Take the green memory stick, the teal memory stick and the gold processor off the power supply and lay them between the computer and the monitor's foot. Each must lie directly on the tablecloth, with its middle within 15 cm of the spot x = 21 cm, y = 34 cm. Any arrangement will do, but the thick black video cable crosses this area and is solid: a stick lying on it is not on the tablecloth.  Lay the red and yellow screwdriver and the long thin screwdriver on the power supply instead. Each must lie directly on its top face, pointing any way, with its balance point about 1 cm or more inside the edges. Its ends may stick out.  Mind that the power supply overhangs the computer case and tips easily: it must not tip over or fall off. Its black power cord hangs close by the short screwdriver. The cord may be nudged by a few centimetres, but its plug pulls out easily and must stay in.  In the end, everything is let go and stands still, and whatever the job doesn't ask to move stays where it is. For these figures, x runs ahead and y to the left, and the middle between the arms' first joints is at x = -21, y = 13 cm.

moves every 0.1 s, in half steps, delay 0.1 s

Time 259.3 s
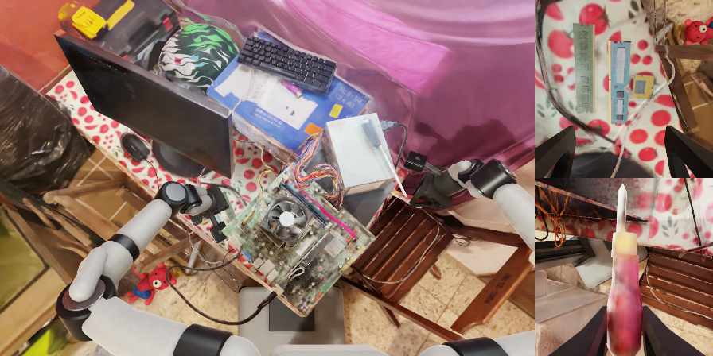C572 R590731310458589484547536581022e620648239 L455764309500600500414500450059e425661246

R507364518514490501490e506462462
R501362516514490501490e505466464
R497374505512492502490
R496380499512492502490
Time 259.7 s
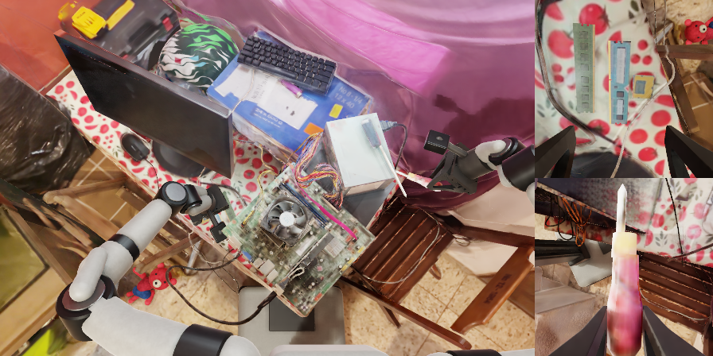C572 R590704313457590489540530587022e621639233 L455764309500600500414500450059e425661246

R482372508514490501490
R470366514518488502490
R441384516516486503490
R416406513512484502490
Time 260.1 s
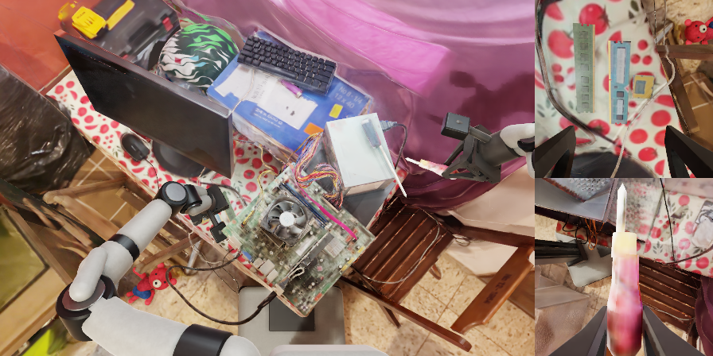C572 R585680314456590494534523591022e619634231 L455764309500600500414500450059e425661246

R388436509510478502490
R376454509508476500490e483504554
R378476505507476497490e479508561
R385488502504478499490
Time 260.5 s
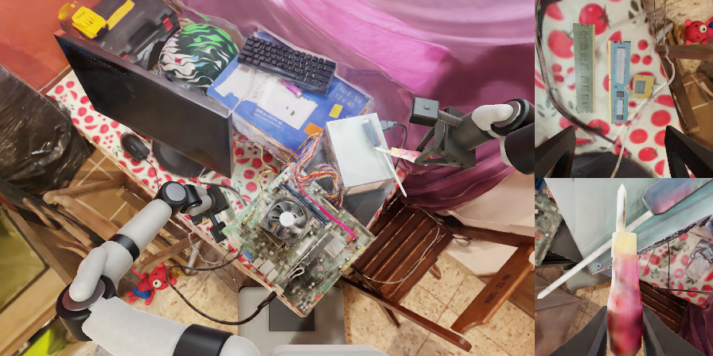C572 R562669316457590493520517596022e615633238 L455764309500600500414500450059e425661246

R402500500502482498490
R412504500503484496490
R437516499502488498490
R457528501502492498490
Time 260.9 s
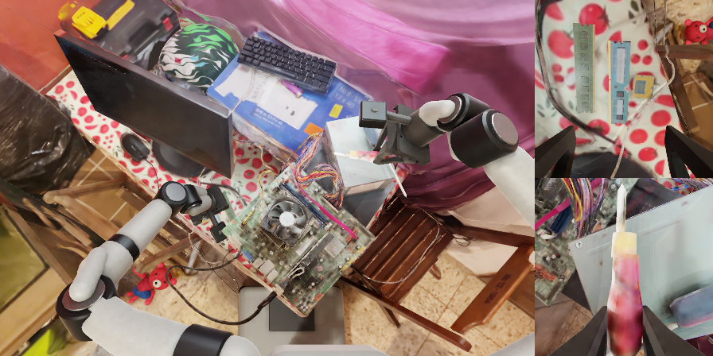C572 R545672315459591488509517598022e611635247 L455764309500600500414500450059e425661246

R484532501e495500505
R498532502e499498496
R500514500
hold
